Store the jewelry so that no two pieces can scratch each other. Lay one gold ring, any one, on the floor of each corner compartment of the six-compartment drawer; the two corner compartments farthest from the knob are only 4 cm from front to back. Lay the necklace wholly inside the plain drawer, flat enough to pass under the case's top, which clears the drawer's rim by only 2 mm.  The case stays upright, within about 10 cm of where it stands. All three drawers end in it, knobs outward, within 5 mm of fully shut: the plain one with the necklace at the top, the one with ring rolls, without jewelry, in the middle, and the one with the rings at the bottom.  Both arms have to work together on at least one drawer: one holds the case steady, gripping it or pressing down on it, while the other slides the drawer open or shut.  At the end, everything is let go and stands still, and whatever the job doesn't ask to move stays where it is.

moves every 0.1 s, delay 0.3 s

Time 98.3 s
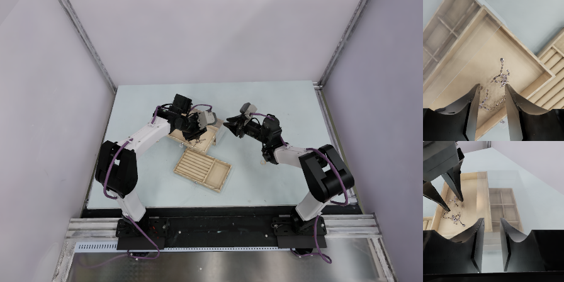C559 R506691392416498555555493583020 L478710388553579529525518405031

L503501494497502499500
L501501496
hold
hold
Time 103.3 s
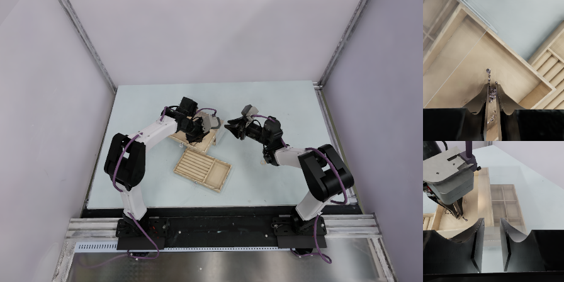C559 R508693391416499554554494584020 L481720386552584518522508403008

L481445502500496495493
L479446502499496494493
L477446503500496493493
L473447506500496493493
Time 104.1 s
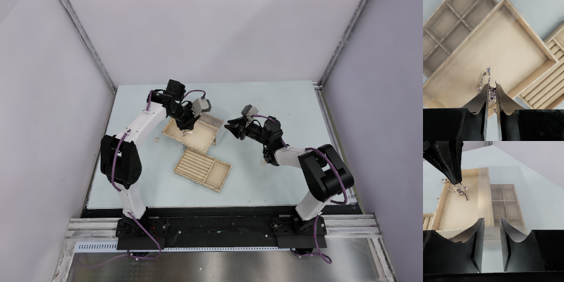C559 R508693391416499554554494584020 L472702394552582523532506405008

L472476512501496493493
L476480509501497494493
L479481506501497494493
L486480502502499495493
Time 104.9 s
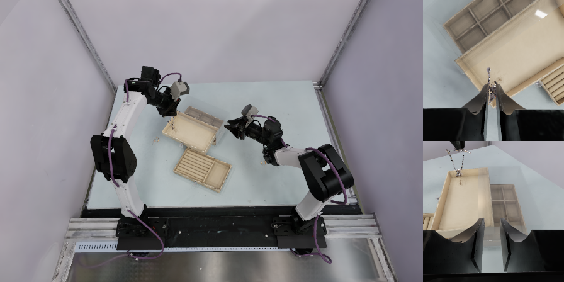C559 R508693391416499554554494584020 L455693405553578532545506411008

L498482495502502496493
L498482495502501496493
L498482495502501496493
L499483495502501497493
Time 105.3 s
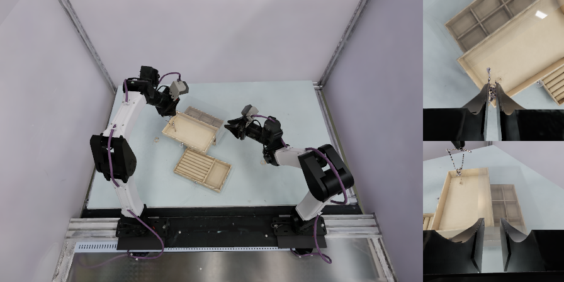C559 R508693391416499554554494584020 L455693405554578532545506411008

L500485495502501498493
L501487496
L501490496
L500491498
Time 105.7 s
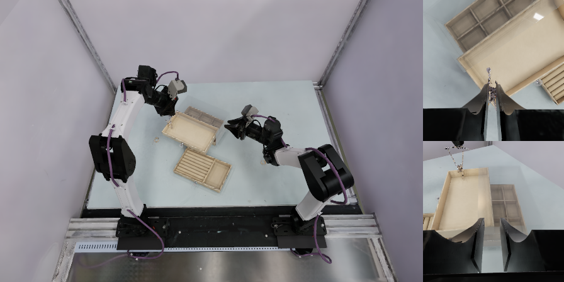C559 R508693391416499554554494584020 L454692405555577532545505411008

L500494499
L500498500
L500502501
L500503501
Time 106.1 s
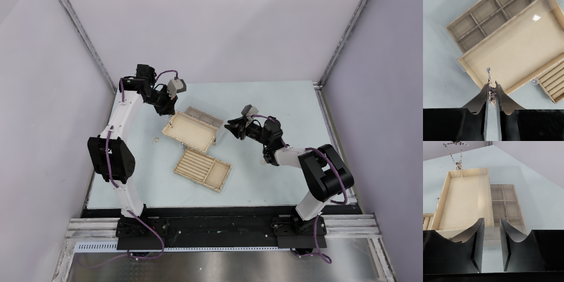C559 R508693391416499554554494584020 L454689404557576533544506410008

L500503501
L500503501
L500503501
L500503501
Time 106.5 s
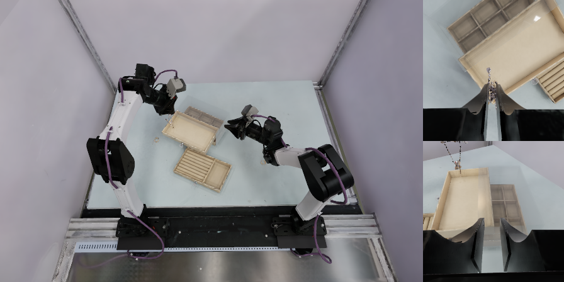C559 R508693391416499554554494584020 L454688403557575533544507410008

L500503501
L500503501
L500503501
L500503501
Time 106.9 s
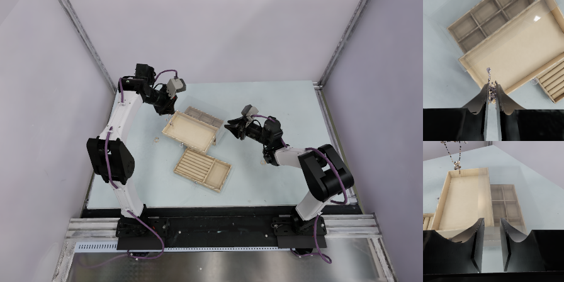C559 R508693391416499554554494584020 L454688403557575533544507410008

L500503501
L500503501
L500503501
L500503501
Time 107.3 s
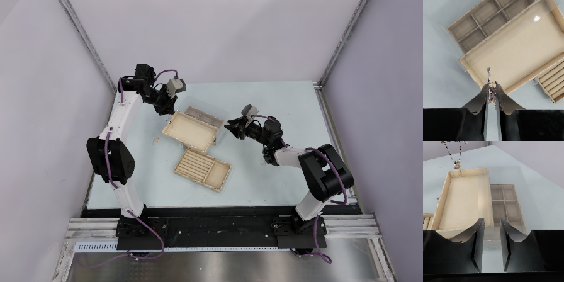C559 R508693391416499554554494584020 L454688403557575533544507410008

L500503501
L500503501
L500503501
L500503501
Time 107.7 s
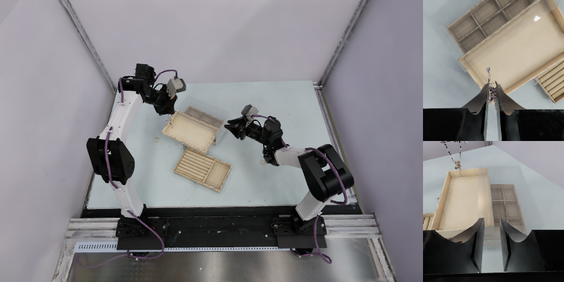C559 R508693391416499554554494584020 L454688403557575533544507410008

L500503501
L500503501
L500503500
L500502500
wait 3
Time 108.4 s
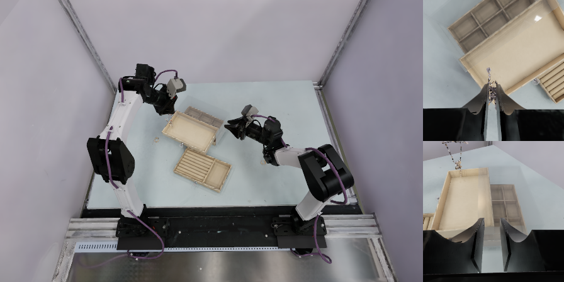C559 R508693391416499554554494584020 L454689404556576533544507410008

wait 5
L504506498
L509513496499500501493
L514518493
L518518491499500502493
L522512490
L522508489
L522504489503499500493
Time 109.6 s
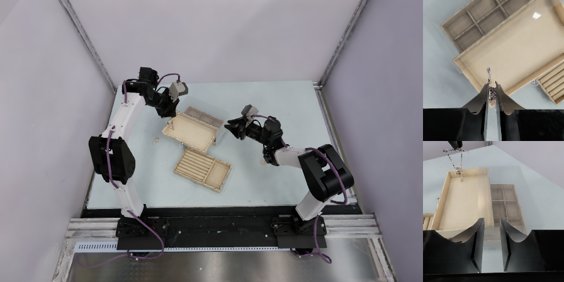C559 R508693391416499554554494584020 L456694403555577531543505410008

L522500489504499500493
L523497491505499499493
L523499490505499499493
L524501489504499499493
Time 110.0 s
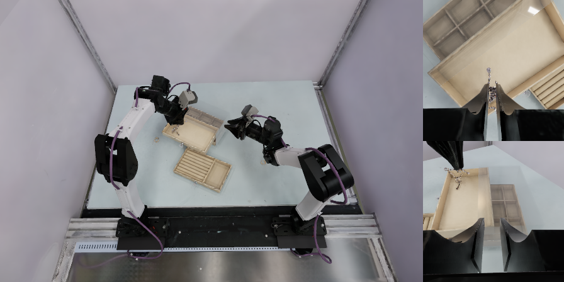C559 R508693391416499554554494584020 L463702399554580527541503409008

L524502489504498500493
L524503490504498500493
L524503490504498500493
L523504491504498499493
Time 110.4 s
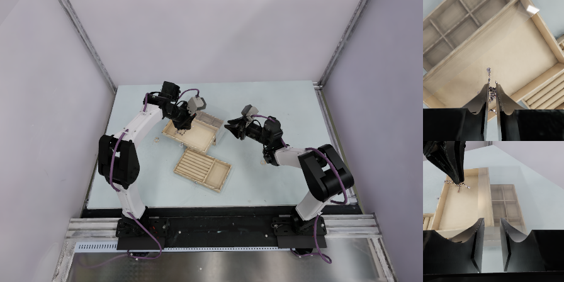C559 R508693391416499554554494584020 L470707395553581526539503408008

L522505492504498499493
L520508494504498499493
L517509495503498500493
L513510498503497500493
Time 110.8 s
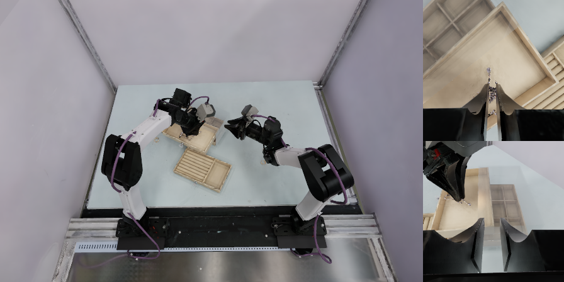C559 R508693391416499554554494584020 L478712391552582525538504408008

L509511500502497501493
L506512501501497501493
L504511502
L502509501
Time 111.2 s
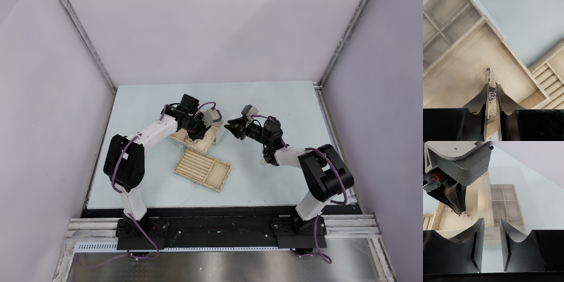C559 R508693391416499554554494584020 L483716388551582526538506407008

L501506500
L501503499
L501503499
L501503499
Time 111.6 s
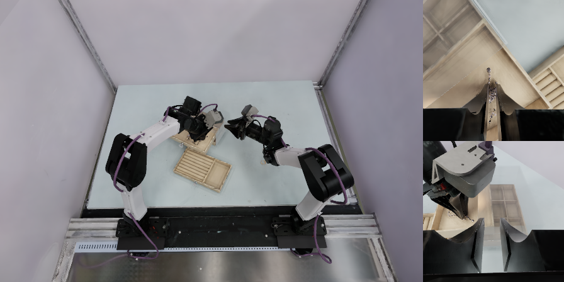C559 R508693391416499554554494584020 L484718389550582527538507408008

L501502499
hold
hold
hold
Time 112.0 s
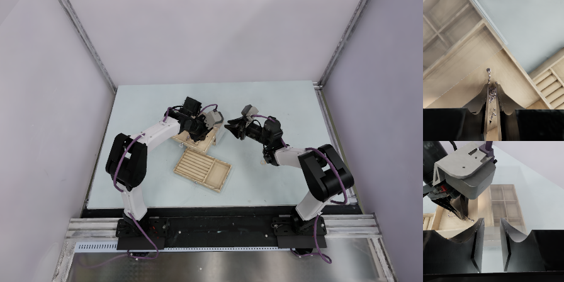C559 R508693391416499554554494584020 L484719389550582527539507408008

hold
L499500499500500500519
L500500499500500500519
L500500499500500500517
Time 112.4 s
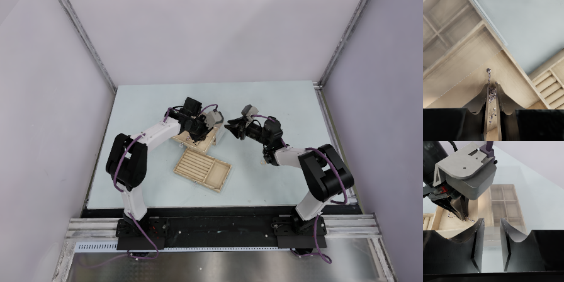C559 R508693391416499554554494584020 L485719389550582528540507409008

hold
hold
hold
hold
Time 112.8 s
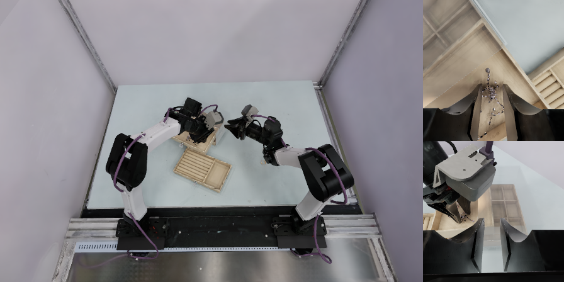C559 R508693391416499554554494584020 L484719389550582528540507409025

L500488501503500499500
L500478501505500497500
L500468501507500496500
L500458501510500494500
L501452502511500493500
L502451504512499493500
L496455501513496490505
R500500500499500499500 L490458497514492488505
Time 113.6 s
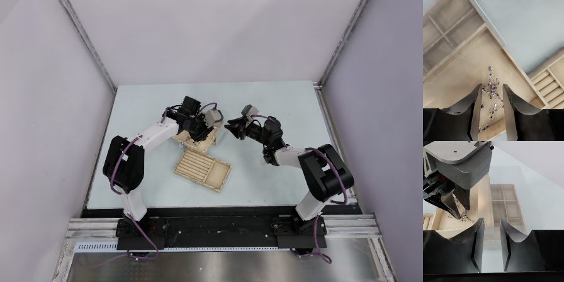C559 R508693391416499554554494584020 L485714389552580532540510409025

R482514510497497498486 L478462487514487485511
R464527520494494496486 L470463482514484483508
R458529525494493496485 L464465481514482482513
R459530521494493496500 L459467483514480482508
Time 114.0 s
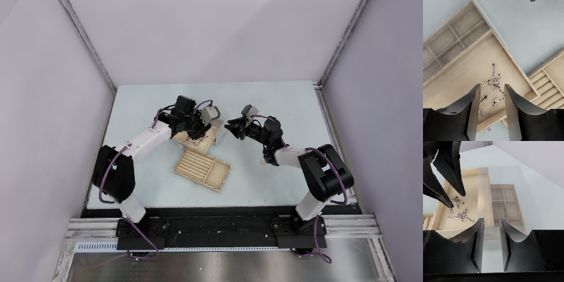C559 R508693391416499554554495584018 L483704387556572541544516412031

R476518510497496498500 L459476487513478482511
R487505506 L459486489511477482506
R492500503 L464505498505477484505
R493499503 L469519507500478486500
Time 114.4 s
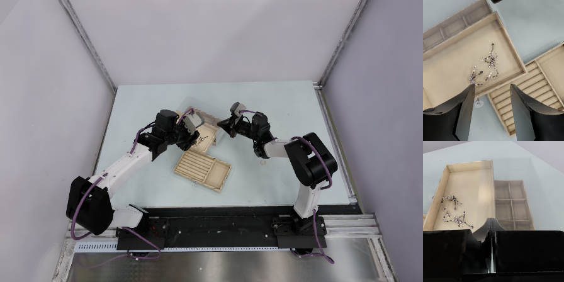C559 R498701397413505550550499587000 L473697377558558557559517421045

R493499503 L474529513497479489500
R493499503 L476535513496481490500
R494499502 L479531511496484492500
R496501501 L481526510497486494500
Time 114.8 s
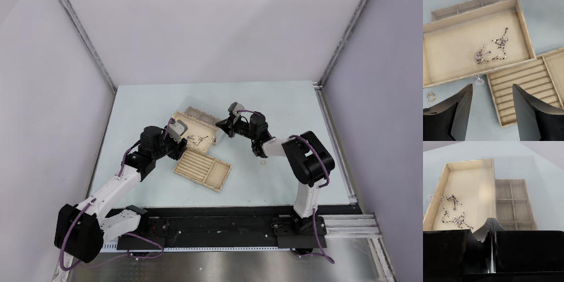C559 R497702398413506549549499587000 L462702372552550569576511436051

L486515509499490496500
L489510508500493497500
L492503507501495498500
L494500507501496499500
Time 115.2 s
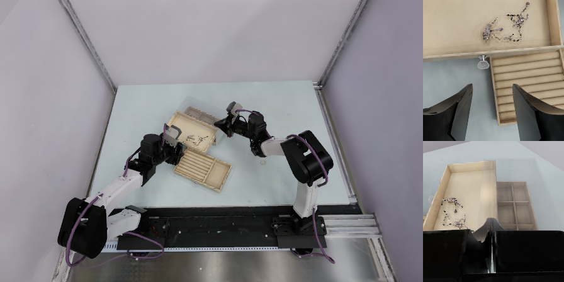C559 R495702398413505548548499588000 L456715372544554572585501447051

L495497507502497499500
L495497506502497500500
L496497506
L495498506
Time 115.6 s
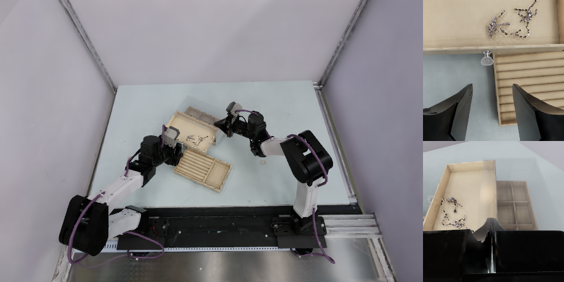C559 R495702398413505548548498588000 L455717372543554572586499450051

L496498505
L497498504
L498498502
hold
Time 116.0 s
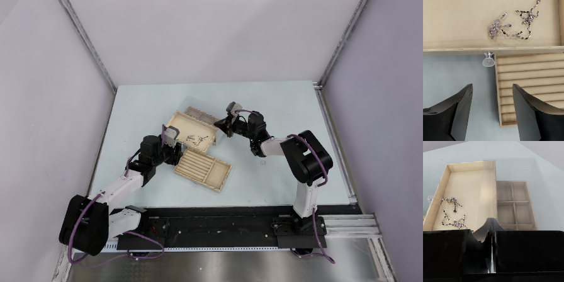C559 R495702398413505548548498588000 L454717373542553574587500451051

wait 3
R513491493502502500500 L506490495501508504495
R527482486503504501500 L511480490502515509495
R536476480504506501500 L516465489505520511490
R541470477505507502500 L523450492509523511494
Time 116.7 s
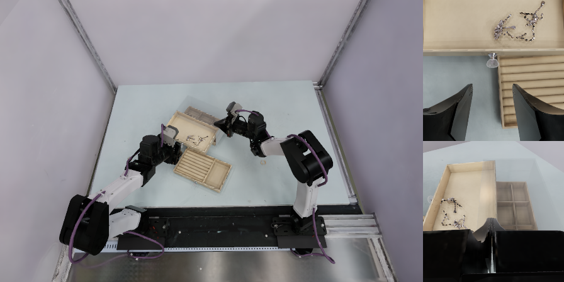C559 R495702398413505548548498588000 L454716374541553574588500452050

R534474485505506502500 L529447493510525511491
R526486489503505501500 L532453493508526512495
R516500493500503500500 L534477501500526514494
R512507494498502499500 L537499509494525515500
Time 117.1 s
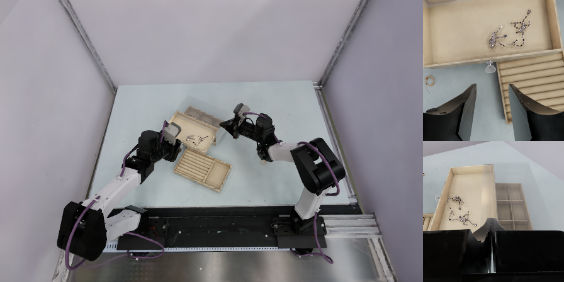C559 R502695393414501551551495586000 L456706374546551573581510442040

R510506496 L537522514487523517500
R509504496 L536534512483522517500
R509504496 L533532510484521516500
R509504496 L533520511487520513500
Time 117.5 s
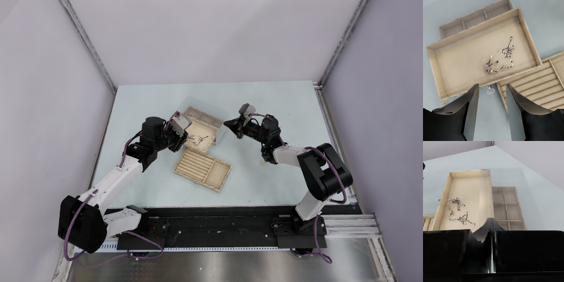C559 R505692391415499553553494585000 L466697378554554564566521427034

R507502497 L531514510490518510500
R504500498 L528512507491515509500
R502500499 L522507501493512506500
R501502499 L518502499495509503500
